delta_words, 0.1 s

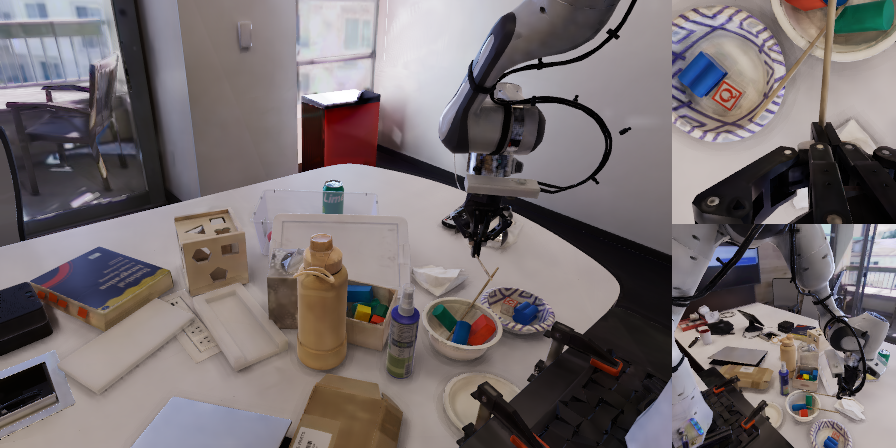R 315 511 836, -3 98 -22, -99 -1 11, 4. Camera 650, 1 48 88, 100 -3 0

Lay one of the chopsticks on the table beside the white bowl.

R right 10 up 15 near 17 tipnear 2 ccw 2 close 4
